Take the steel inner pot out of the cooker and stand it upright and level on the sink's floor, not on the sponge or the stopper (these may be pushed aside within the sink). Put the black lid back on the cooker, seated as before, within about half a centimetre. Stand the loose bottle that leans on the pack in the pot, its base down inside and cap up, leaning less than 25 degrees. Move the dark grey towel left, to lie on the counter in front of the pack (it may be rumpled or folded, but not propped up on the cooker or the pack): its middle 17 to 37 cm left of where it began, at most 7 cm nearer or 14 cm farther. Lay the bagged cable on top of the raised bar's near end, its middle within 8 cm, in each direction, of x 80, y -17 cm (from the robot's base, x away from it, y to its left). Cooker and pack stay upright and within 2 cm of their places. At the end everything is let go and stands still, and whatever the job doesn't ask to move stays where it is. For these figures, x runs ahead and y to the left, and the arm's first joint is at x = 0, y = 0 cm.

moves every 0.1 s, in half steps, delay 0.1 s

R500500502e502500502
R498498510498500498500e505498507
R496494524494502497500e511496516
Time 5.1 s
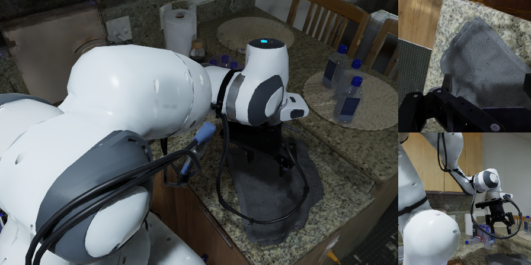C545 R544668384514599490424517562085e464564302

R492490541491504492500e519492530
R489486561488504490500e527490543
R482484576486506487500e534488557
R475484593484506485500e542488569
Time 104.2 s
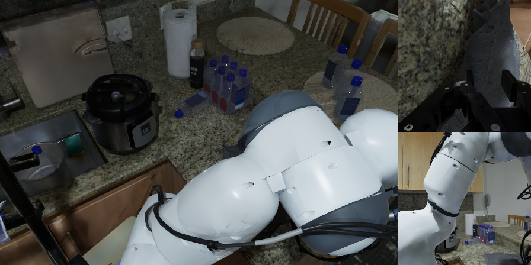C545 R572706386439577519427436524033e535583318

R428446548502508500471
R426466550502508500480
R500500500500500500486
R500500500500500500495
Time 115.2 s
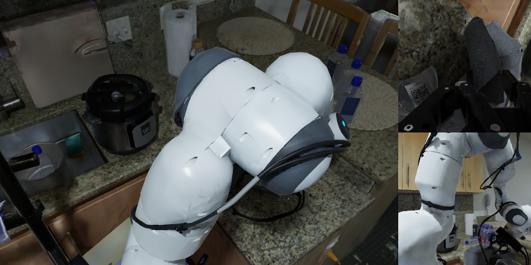C545 R532703414441577525429436530034e518572328

R487572540504504503468
R500500500500500500477
R500500500500500500486
R508488499500500498495
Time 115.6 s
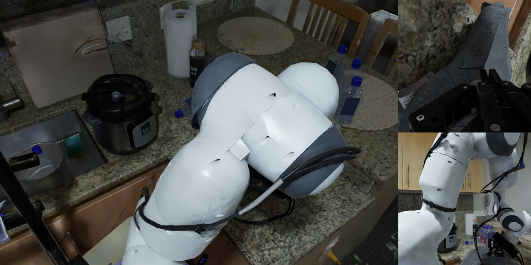C545 R529710416441576526430435531000e522575329

R503490505
R501490506
R503488509
R504488509
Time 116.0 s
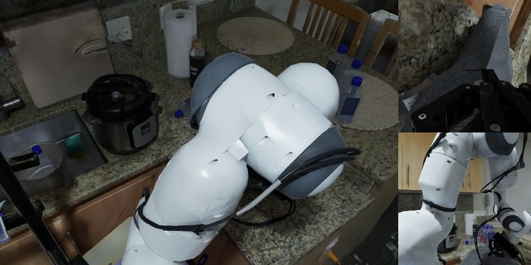C545 R529710415441576526430435532000e522574329

R504488509
R504488509
R505490507
R505494505
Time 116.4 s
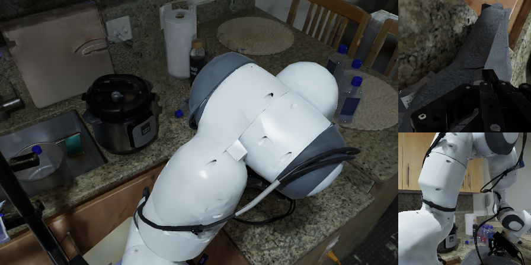C545 R529709416442577526430436531000e522574329

R504496503
hold
hold
hold
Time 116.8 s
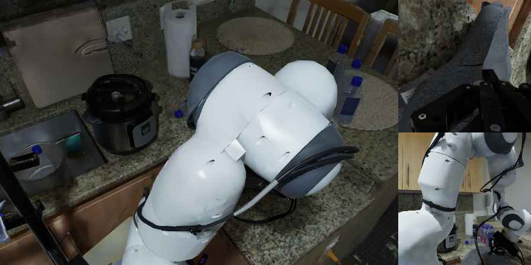C545 R530708416442577527429436531000e521574329

hold
R502490500
R508480501
R526460505497502495500
R541442509495506493500
R560440519493512484500
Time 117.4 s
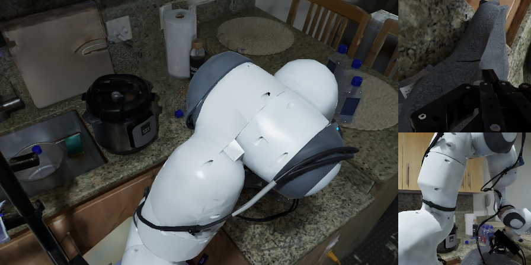C545 R532705417442577527430436530000e520573328

R570444527489518480500
R555462522489516482500
R558474527487520479500
R565486534486524475500
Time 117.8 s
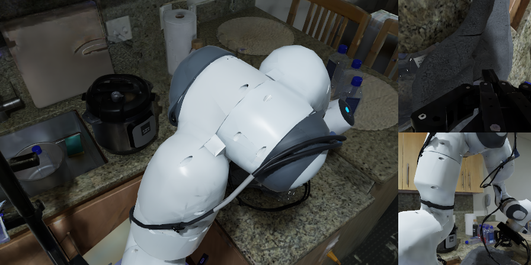C545 R542697421451582528427443539000e515570329

R561494535488522475500
R570496541489526474500
R577496545487528471500
R572496540488526475500
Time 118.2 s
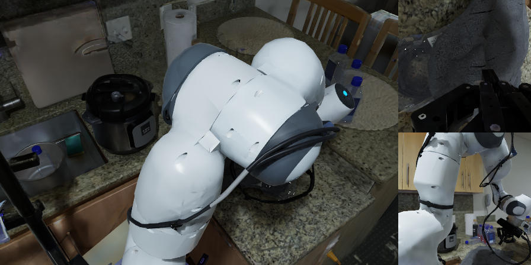C545 R551695426465589528426455550000e513570330

R574494542488526475500
R572496541490526476500
R570500541492524476500
R550504536495518483500
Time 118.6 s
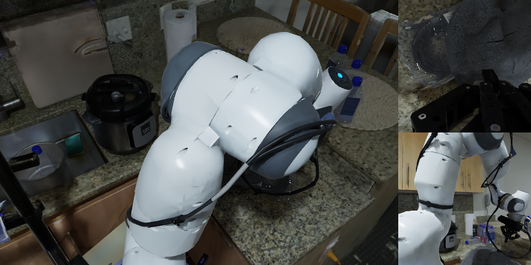C545 R560693430478594526428466560000e513570332

R543508534496516487500
R539510531498514489500
R537514529498514489500
R533514528499512492500
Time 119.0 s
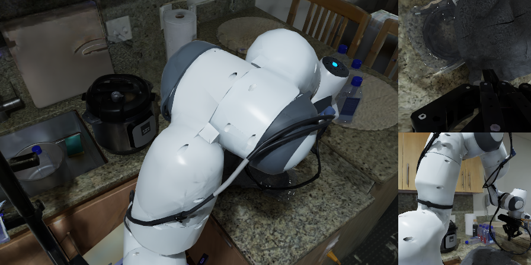C545 R566691433487596524430474566000e513571334

R528516527499510494500
R524516525499508494500
R524516525499508494500
R524516525499508494500
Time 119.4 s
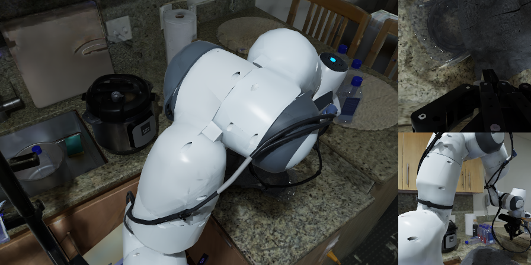C545 R569690435491597523432478570000e513571335

R522516524501508494500
R518516524501506496500
R513518519
R509518516
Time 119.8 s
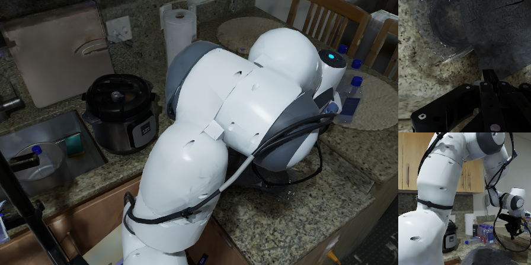C545 R571690436494597522433480572000e514572336

R505520515
R506520513
R506520513
R504518513
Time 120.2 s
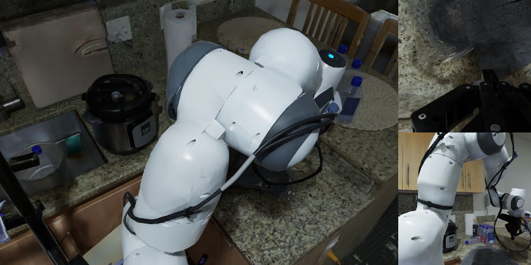C545 R572690437495597522434480572000e515572336

R504512511
R503506507
hold
hold
